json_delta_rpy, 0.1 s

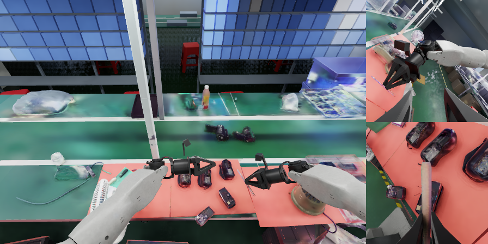R 592 -222 145, 17 76 -63, 68 -55 -48, 9. L 574 -46 294, 7 -99 7, -71 0 70, 36. Base. Camera 156 58 868, 76 1 -66, 1 -100 0

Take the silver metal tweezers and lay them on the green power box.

{"right": {"position": {"x": -6.4, "y": 13.7, "z": 13.2}, "rotation": {"roll": 5.8, "pitch": 0.1, "yaw": 0.0}, "grip": 0.00}, "left": {"grip": 0.41}}
